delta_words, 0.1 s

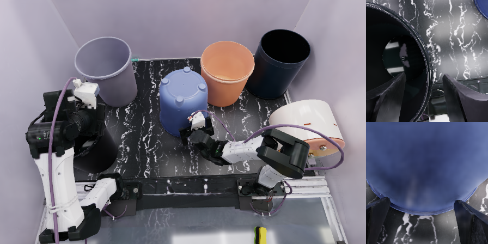R 36 865 422, -32 37 87, 93 -8 37, 88. L -302 621 323, 2 75 67, 99 8 -12, 50. Camera 937, -1 88 47, 100 1 0

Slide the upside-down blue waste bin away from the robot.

R left 34 up 22 away 48 tipaway 3 ccw 1 tipleft 5 close 1 L tipaway 0 close 1
